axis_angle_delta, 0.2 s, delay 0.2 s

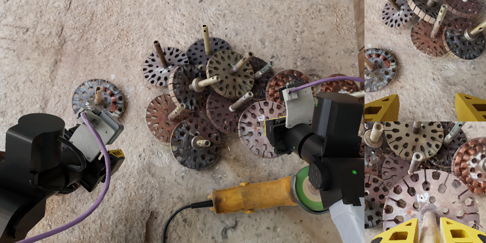R 354 -192 190, 58 22 -79, 31 -95 -4, 16. L 262 155 232, 56 -33 -76, -57 -82 -6, 47. Camera 145 -5 788, 30 3 -95, 9 -100 0

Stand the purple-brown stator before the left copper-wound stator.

right position: -0.1 -3.5 -3.8; rotation: -0.78 -0.50 0.38 12.2; gripper: 0.0
left position: 1.4 -4.8 -3.0; rotation: 0.64 -0.20 0.74 7.1; gripper: 4.7
